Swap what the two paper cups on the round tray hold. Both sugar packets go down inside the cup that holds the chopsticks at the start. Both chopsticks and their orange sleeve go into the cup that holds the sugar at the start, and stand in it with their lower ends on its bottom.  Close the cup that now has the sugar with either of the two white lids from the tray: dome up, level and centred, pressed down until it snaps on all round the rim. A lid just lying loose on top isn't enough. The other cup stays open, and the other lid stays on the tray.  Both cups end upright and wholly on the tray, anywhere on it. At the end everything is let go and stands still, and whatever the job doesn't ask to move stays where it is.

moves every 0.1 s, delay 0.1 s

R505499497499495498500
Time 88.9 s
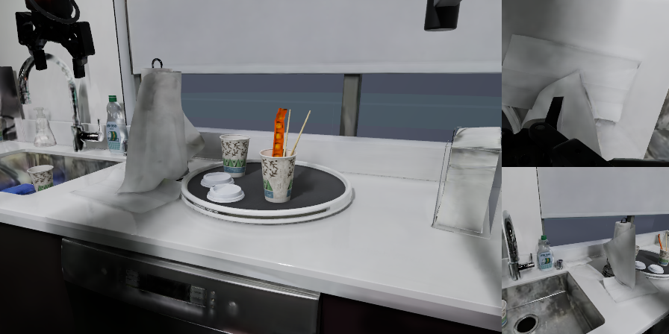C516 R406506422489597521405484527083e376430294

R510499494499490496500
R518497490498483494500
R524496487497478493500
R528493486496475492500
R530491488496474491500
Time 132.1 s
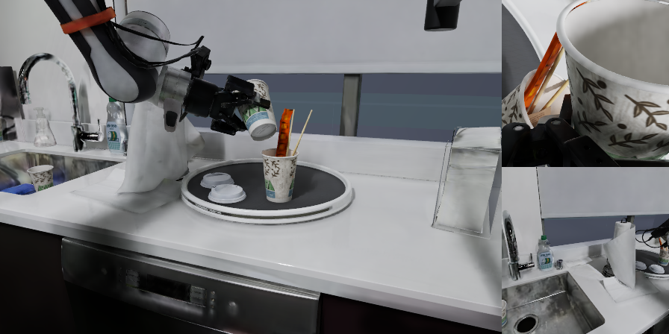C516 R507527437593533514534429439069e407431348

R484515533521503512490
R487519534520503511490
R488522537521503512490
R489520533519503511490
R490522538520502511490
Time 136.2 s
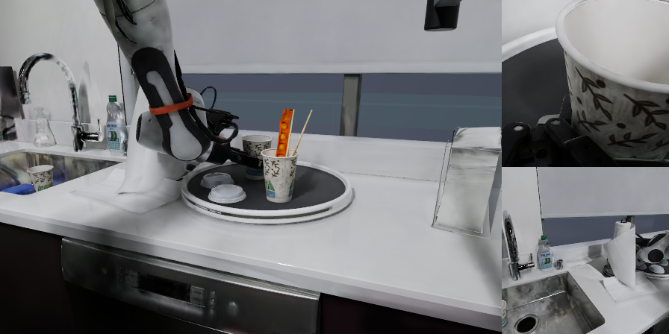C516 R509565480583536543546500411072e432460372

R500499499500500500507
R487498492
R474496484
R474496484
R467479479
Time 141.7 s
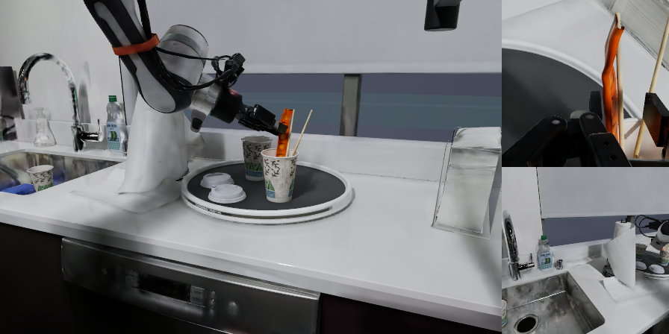C516 R520537449589543514528472408029e420440357

R506505506501499501488
R503503505501499501489
R500500503501500500495
R498498502500500500488
R497498500500500500492
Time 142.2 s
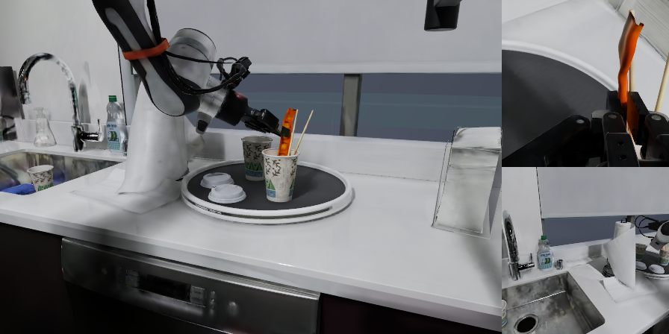C516 R522539451588544516530473408007e422441358

R498498499500500500493
R497499498500500500494
R499486503501500500494
R500473508503500499494
R501456512505500499494
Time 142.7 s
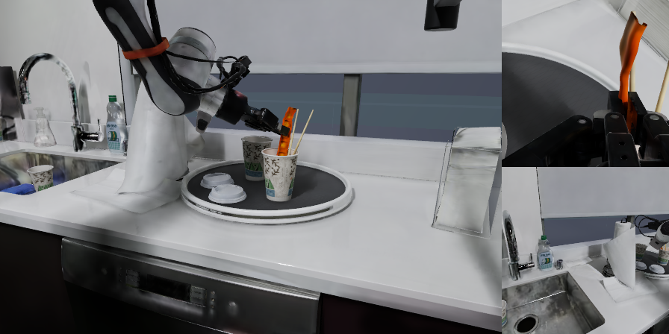C516 R522538453588544516530474408005e422441358

R502444513507501498494
R502432509508501498494
R502425506509501498494
R501425504509501499494
R501427502509501499494
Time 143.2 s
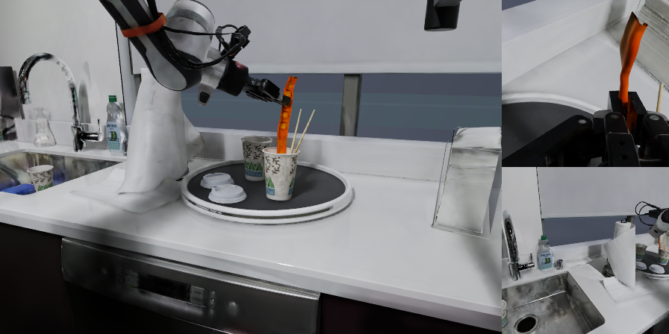C516 R524517459590539521529484406005e418438355

R500450499506501499494
R499472496
R498490495
R498499494
R498500494
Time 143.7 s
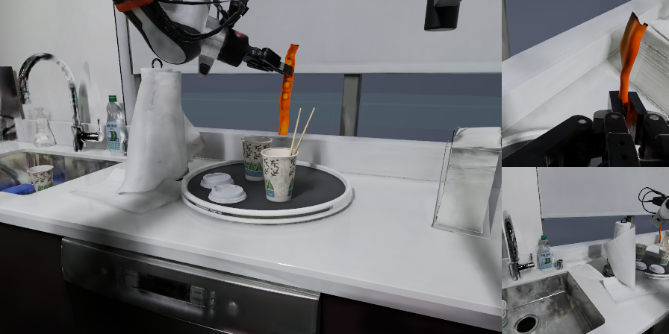C516 R524502460591534524529490405005e414435352

R498500494
R498500495
R498499495
R498498496
R498498496
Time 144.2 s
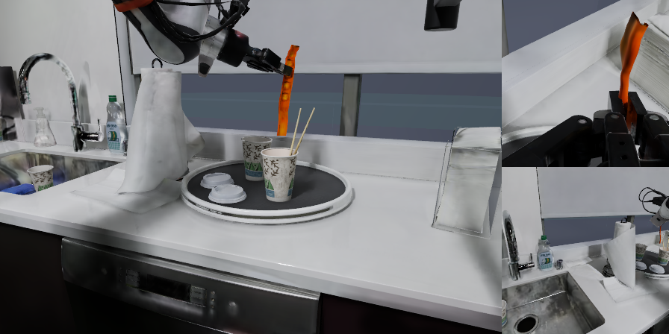C516 R524502460590536523528490405005e414434351

R499499497
R499499498
hold
hold
hold
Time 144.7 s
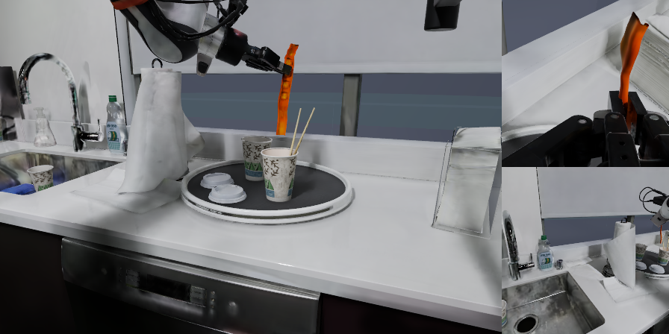C516 R523502459590536523528490405005e413434351

hold
R487498501501496500494
R474494502502492500494
R463492509503488499494
R458489514503486498494
R458490518504486497494
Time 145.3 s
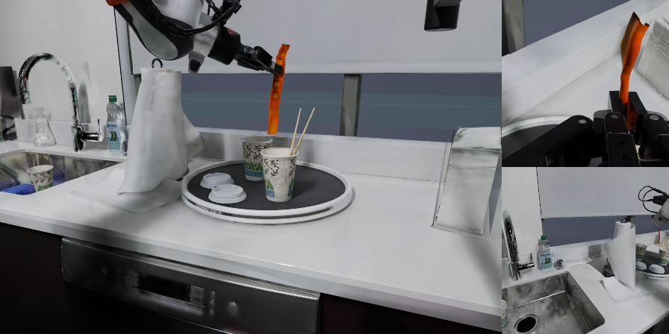C516 R517501461588537530536491407005e410432349

R462493527503486498494
R467497535502485498494
R473499541501484498494
R482503548500483498494
R491505554500482499494
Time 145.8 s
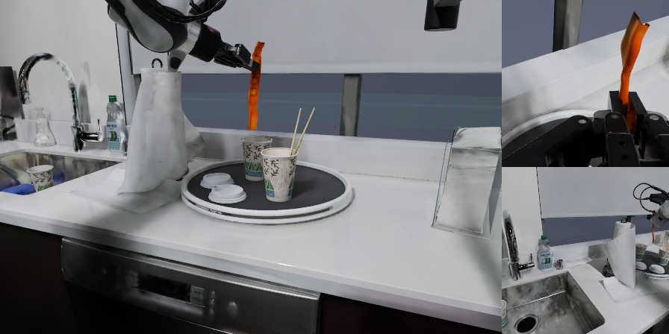C516 R503500470581536547553490416005e407431348

R499508556500483499494
R509519556499483500494
R515528556497483500494
R515525545498487500494
R514533532499492499494
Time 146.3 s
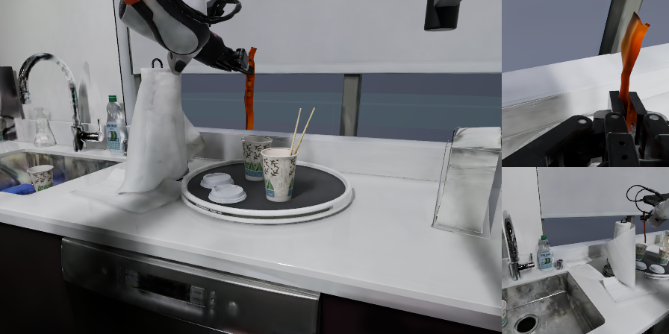C516 R501503483570538560569488428005e414435353

R511539521500495499494
R507537515501497499494
R505539512
R505536510
R506534509503501499494
